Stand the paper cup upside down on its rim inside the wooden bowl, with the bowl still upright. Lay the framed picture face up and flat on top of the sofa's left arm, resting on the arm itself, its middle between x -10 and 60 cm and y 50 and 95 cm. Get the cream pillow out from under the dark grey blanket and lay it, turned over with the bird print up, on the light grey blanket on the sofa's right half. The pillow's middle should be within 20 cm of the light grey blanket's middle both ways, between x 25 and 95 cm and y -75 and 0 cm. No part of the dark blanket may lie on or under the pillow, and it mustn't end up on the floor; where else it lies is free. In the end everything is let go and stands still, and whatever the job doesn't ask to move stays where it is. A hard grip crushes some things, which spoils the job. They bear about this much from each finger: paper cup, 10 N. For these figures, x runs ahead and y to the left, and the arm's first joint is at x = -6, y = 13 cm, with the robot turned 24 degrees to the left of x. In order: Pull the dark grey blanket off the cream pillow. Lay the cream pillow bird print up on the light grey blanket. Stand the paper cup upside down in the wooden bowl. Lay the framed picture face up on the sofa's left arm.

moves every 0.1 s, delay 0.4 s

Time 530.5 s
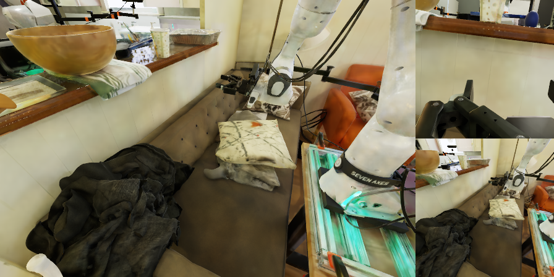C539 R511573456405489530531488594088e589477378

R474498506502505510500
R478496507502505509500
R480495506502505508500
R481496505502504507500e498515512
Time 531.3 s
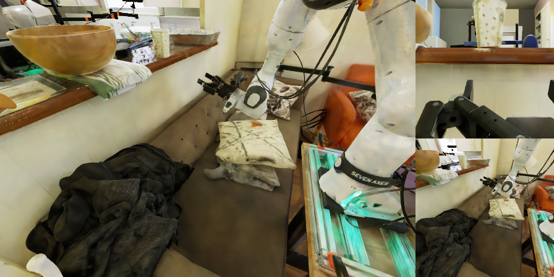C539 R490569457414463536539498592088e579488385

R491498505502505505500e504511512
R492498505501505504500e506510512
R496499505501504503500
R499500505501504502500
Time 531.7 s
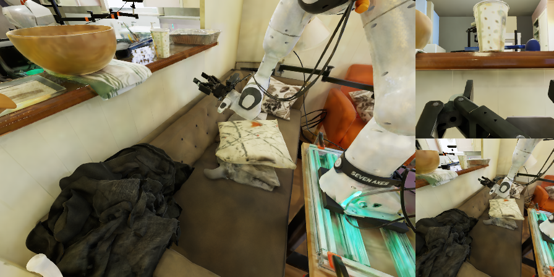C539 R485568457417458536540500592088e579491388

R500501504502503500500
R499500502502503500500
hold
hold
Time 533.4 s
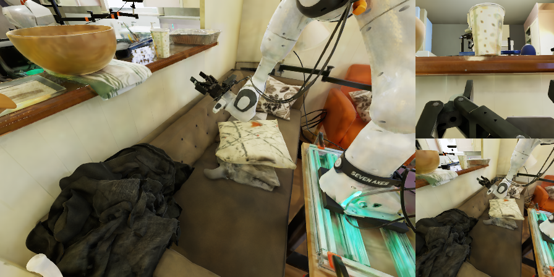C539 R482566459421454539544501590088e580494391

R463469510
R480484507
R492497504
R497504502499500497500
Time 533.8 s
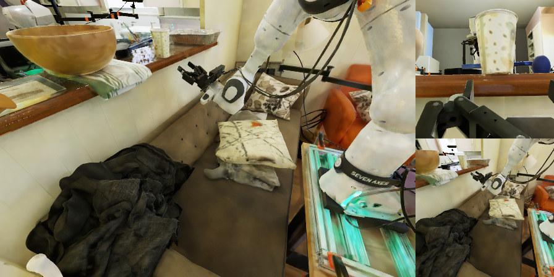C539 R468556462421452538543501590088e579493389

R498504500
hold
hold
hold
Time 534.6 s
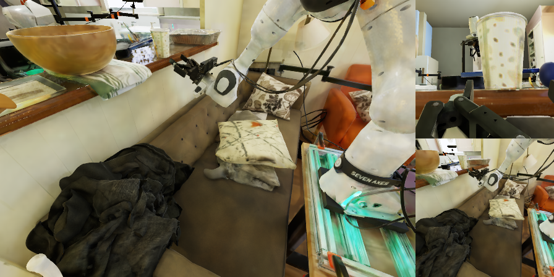C539 R459549465421453539544501590088e578493389

hold
hold
hold
hold
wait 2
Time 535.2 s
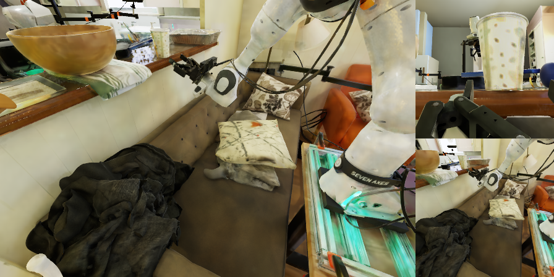C539 R459549464421453539544500590088e578493388

hold
R489494505
R477488510
R476487511
R472484513e498513509
R473487514e500517513
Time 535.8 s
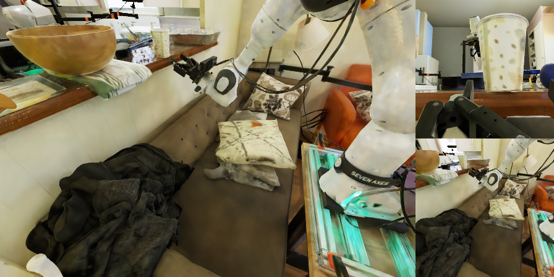C539 R459548465421453539544500590088e578493388

R475489517
R483495516
R486498516
R488500515
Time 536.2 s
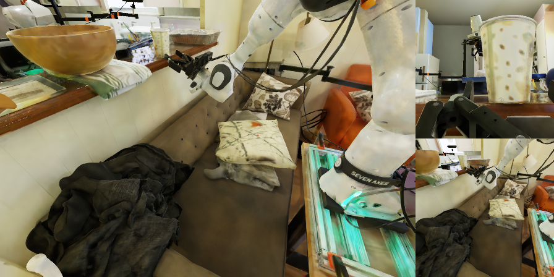C539 R453544466420454538543500590088e577493387

R487500514e505522519
R487499512e506522520
R489498512
R492498514502501502500
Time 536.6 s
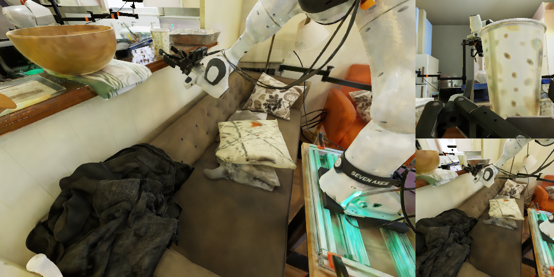C539 R448540468420455539543501590088e576494388

R492498514503501501500
R492499512503501501500
R494500510503501501500e505519515
R495501509503501501500e505518515
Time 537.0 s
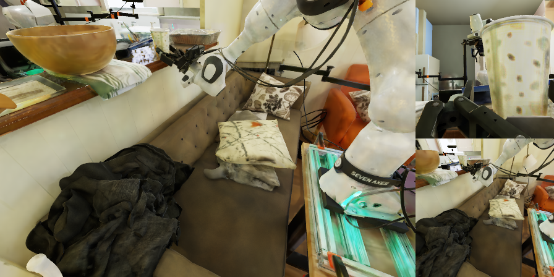C539 R444539469420455539543502590088e577497390

R498502509503501502500
R500502510503501502500
R501502510503501502500
R501501509503501501500
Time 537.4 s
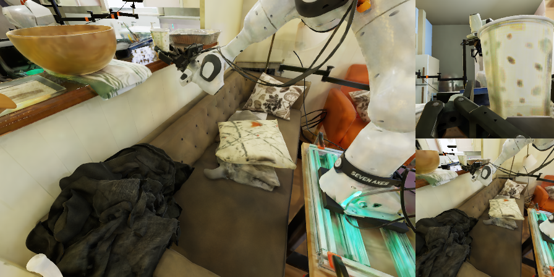C539 R442538470419455539542502591088e577498391

R501501508
R501501506
R499501502
hold
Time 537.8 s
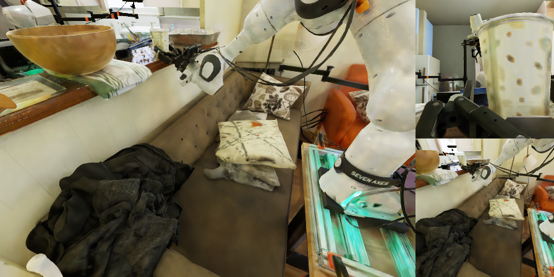C539 R442538471420455538542502591088e577500393

R498499498
R499499498
hold
hold
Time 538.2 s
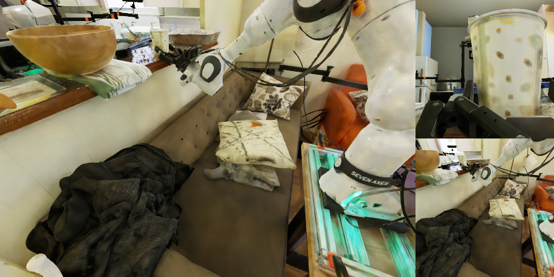C539 R442539473420453539543501590088e578502395

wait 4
R499501497
R498502496
R498502497
R499502498
R500501499
hold
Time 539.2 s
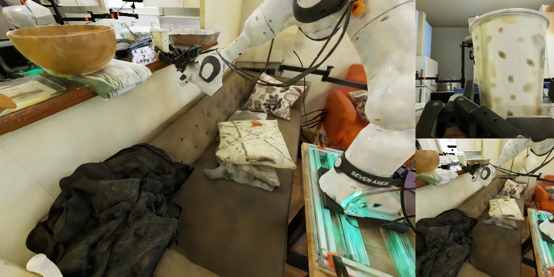C539 R442539473421453538543501590088e578503395

hold
R500502500
R500502499
hold
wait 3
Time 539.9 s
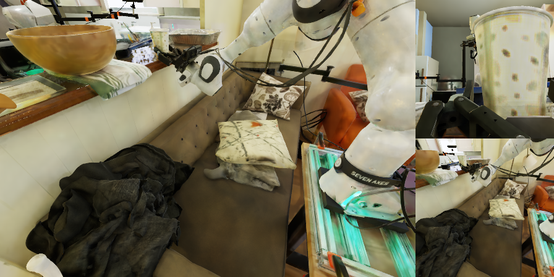C539 R441539472420453538543500590088e578503395

hold
R501500500500500501484
R501500500500500501484
R501500500500500501488
hold
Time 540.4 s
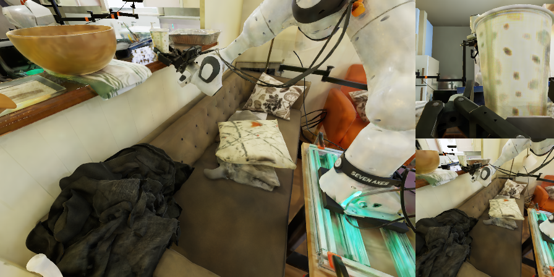C539 R441539472420454538543500590088e578503395

hold
hold
hold
hold
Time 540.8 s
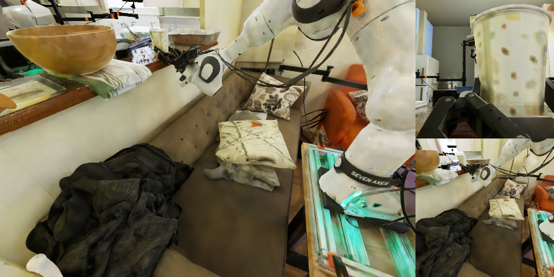C539 R441539472420454538543500590072e578503395

hold
hold
hold
hold
hold
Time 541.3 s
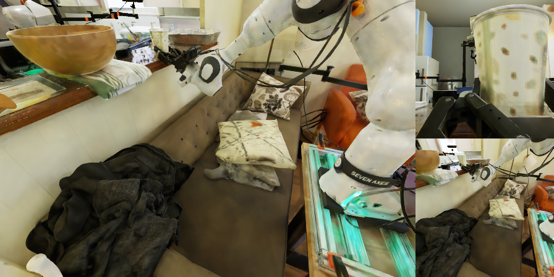C539 R441539472420453538543500590072e577503395

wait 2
R500491500
R500482500
R500474500
R500467500
R500472500e510485497
R501482500e510489499
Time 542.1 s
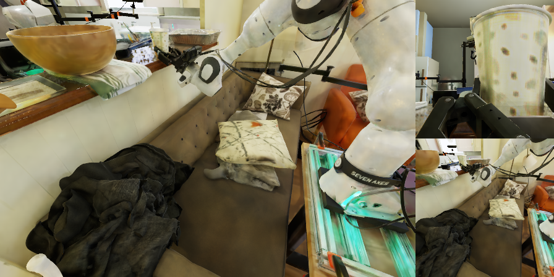C539 R441539472420453538543500590072e577503395

R501491501497500498500
R502497502498500498500
R502499501498500497500
R502499501498500497500
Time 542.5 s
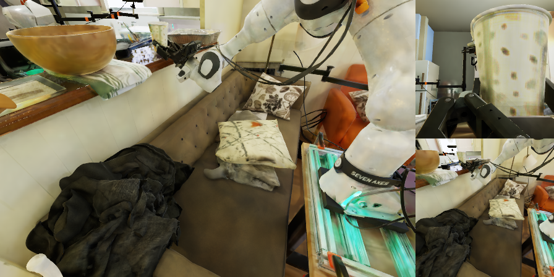C539 R441532472421451537543499590072e578501394

R502498500
R502497499
R501498498
R500499497
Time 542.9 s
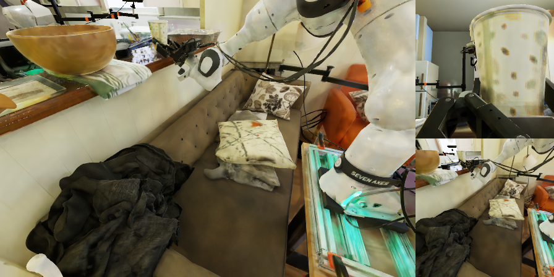C539 R441531472421452538543501590072e579500394

R500500498
hold
hold
hold
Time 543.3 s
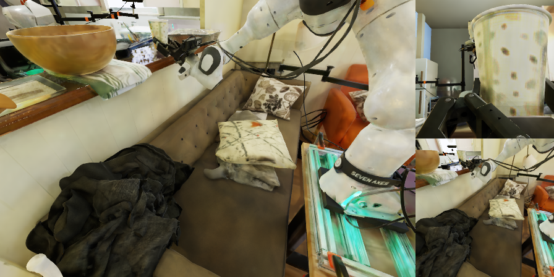C539 R441531473421453539543501590072e580499394

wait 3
R499495495507502496500
R499490489513504491500
R499485484518505486500
R500482480520505483500
R501480478522505482500
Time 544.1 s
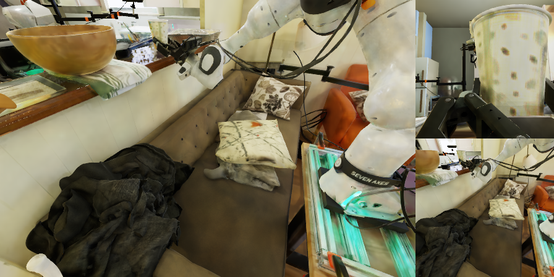C539 R441531472420454538543500590072e580498393

R501480476522505482500
R501482476522505481500
R500483475522505481500e507470475
R500483475522505482500e507472475
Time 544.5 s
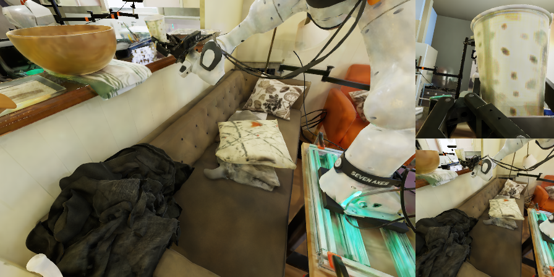C539 R441527469417457535546480586072e581494391

R501482476522505482500
R500483476522504483500
R499483475522504483500
R499482475522504483500
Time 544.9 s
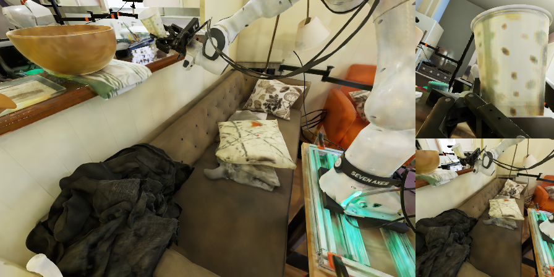C539 R441522463411466531545454577072e583485384

R499482476523504483500
R498482476523504483500
R498482476523504483500
R496483476522503484500
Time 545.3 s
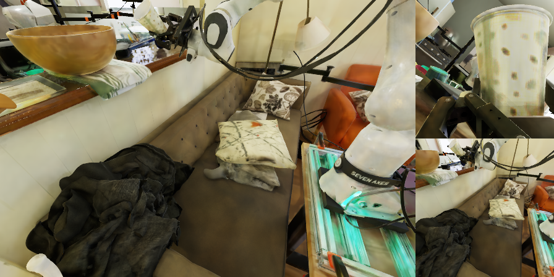C539 R441518458408475529539434564072e585479379

R495483476522502484500
R494484476523501485500
R492484477523501485500
R490485478523500485500
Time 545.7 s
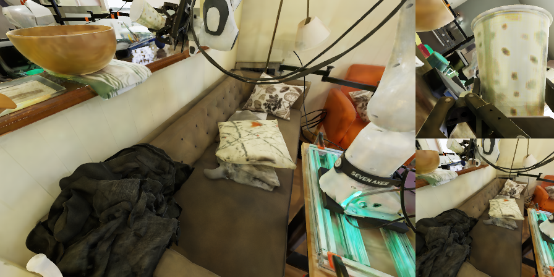C539 R441512452405486529526413543072e586473371

R488484478523499485500
R486483479523498486500
R484483480522498486500
R481484480522497486500
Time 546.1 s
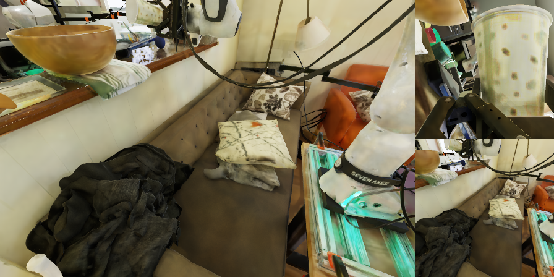C539 R441509445404496529511403522072e587469364

R479485480522497486500
R477485480522495486500
R476486480522495487500
R474488479522493487500
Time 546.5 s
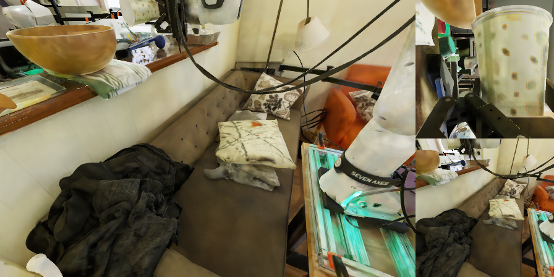C539 R440506439404504528496400502072e587467360

R472489478521493487500
R470491478520492487500
R467493478519491487500
R466495478518491487500
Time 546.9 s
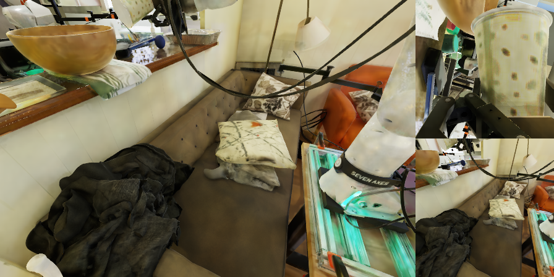C539 R436503433405514526480404479072e585467357

R465497478517490487500
R466500477516490487500
R468502477516491486500
R470505476516490485500
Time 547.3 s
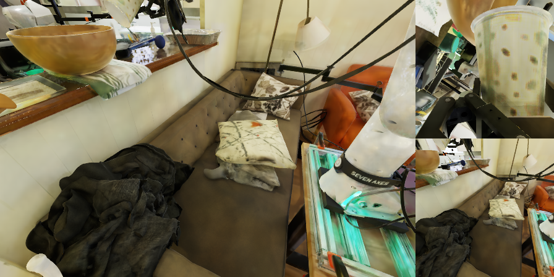C539 R432499426406524523468417454072e583467355

R471506473516490484500
R471506473517489483500
R471504474517489483500
R469502474517489484500
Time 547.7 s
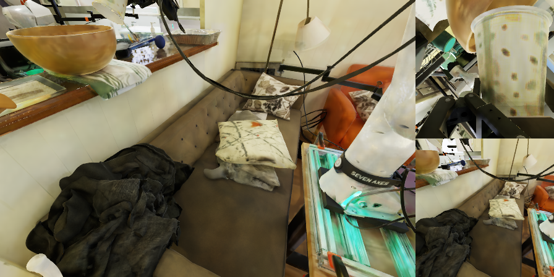C539 R424496420408534521461437433072e579469353

R468502475517489484500
R467503476517490484500
R468505479515491486500
R470505482513493488500
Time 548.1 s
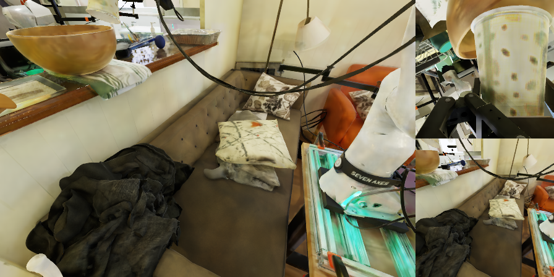C539 R419495413413545520460458418072e577469350

R474507488508495491500
R476507490507496492500
R478508490506496493500
R479507489506496493500
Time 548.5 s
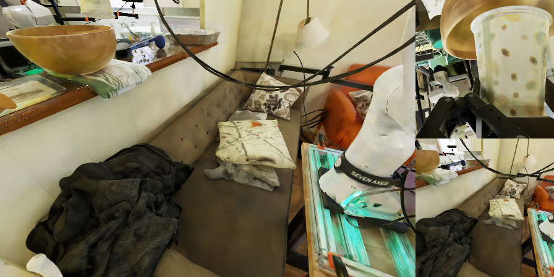C539 R415493407418553521463477410072e574470348

R479507487506496492500
R479507487506496492500
R480507487507496493500
R481508490505497494500
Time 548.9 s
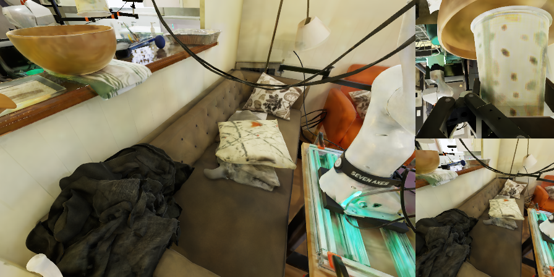C539 R411493405421557522466489407072e570473348

R484509492503498496500
R486509493501498497500
R487509494501499497500
R488509494501499497500
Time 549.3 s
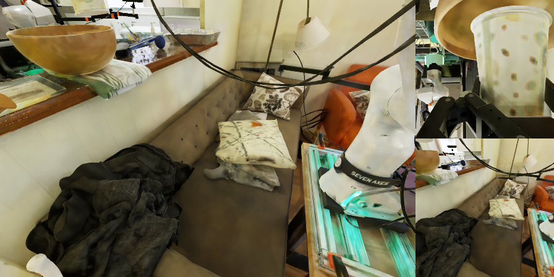C539 R410492403423559523468496405072e568474347

R488509493501499497500
R489506494
R491501496
R495497499
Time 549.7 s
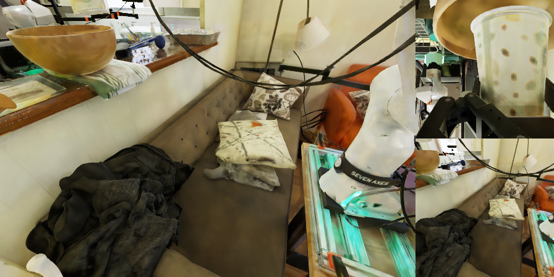C539 R408492402424560524469498405072e566475347

R499496501
R501496501
R502498501
R502500500
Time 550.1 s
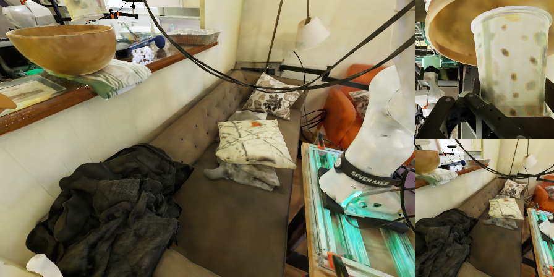C539 R406495400425562524470500405072e564477347

R502501499
R502502499
R502502499
R502502499
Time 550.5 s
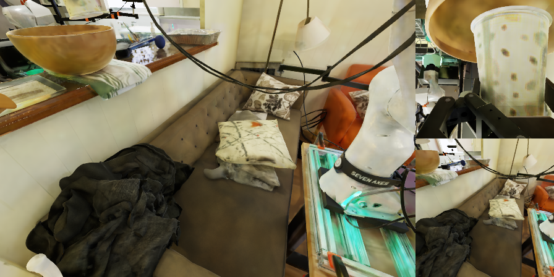C539 R405494401425561524470500405072e563478347

R502502499
R502502499
R502502499
R502501499
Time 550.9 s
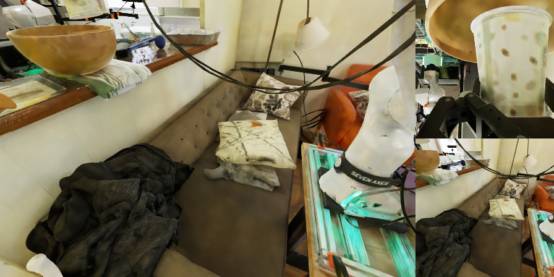C539 R405494401425561524469500405072e563478347

R502500499
R502499499
R502499499
R502499499
R492510501
R483521504500499502500
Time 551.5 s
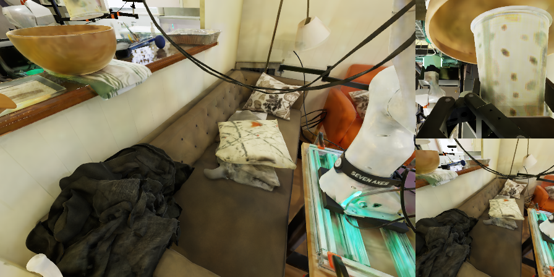C539 R405495401425562524469500405072e563478347

R476529505
R468536507501499503500
R463540509501499504500
R464532509501499505500
R464531510501499505500
R464532510500499505500
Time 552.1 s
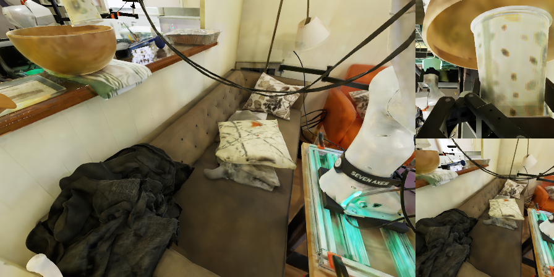C539 R403500401426562524469500405072e561480348

R471521509500500504500
R473522509500500504500
R475520509499500505500
R478517509499500505500
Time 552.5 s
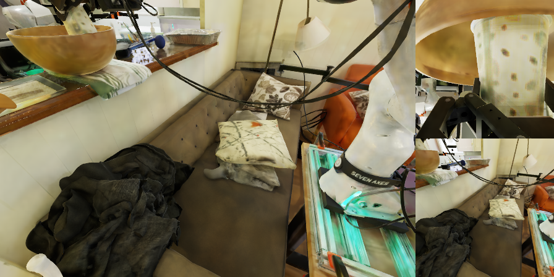C539 R397512402425562524470501405072e556486349

R479517509499500504500
R481515508499500504500
R482513507499499504500
R483511507499499504500
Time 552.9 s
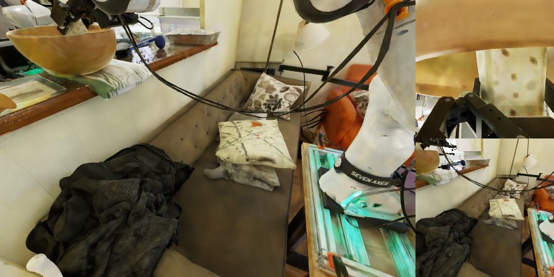C539 R392521403425562525470501405072e551492350

R486506506500499504500
R486505506500499504500
R487505506500499504500
R487506506500499504500
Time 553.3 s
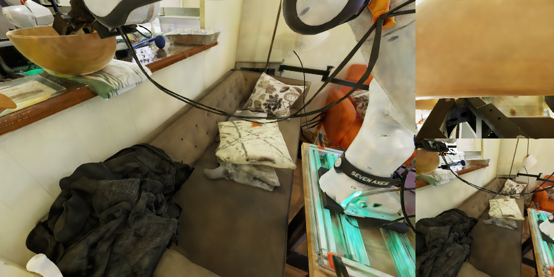C539 R390526404425562525469501405072e549497351

R487507506500499504500
R488507506499499504500
R489504505499499504500
R490501505499499503500
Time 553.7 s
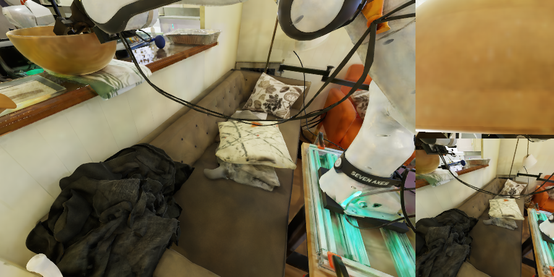C539 R389529404425561525469501405072e547499351

R490501505500499503500
R491500504500499503500
R491500504500499503500
R492500504
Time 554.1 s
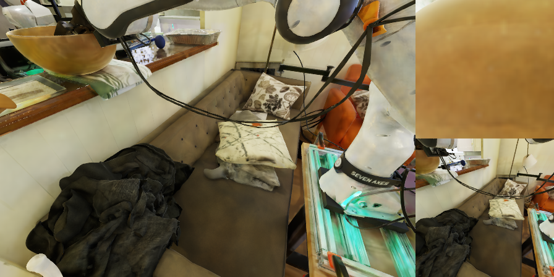C539 R388530405425561525469501405072e547500352

R493497503
R495496502
R497495501
R498495499
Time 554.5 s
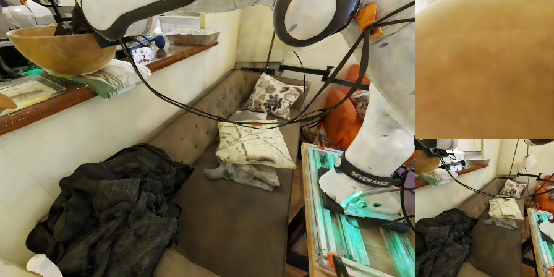C539 R387531405424561524469500405072e546501352

R500494499
R501495498
R501496499
R502498499
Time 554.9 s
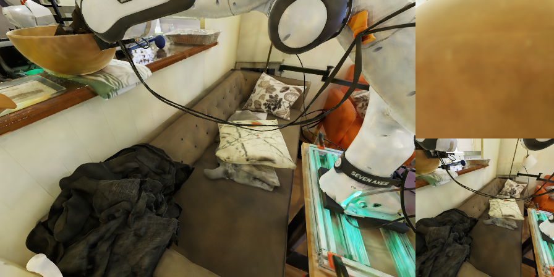C539 R386532406423559524470500405072e545504353

R502499499
R502500499
R502500499
R502500499
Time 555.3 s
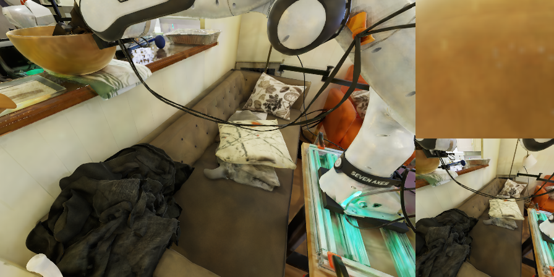C539 R385531406423558524470500405072e545505353

R502500499
R502500499
R502500499
R502500499
R502501499
R502501500
R502502500
R502502500499500499516
R501501500499500499516
R501501500500500499512
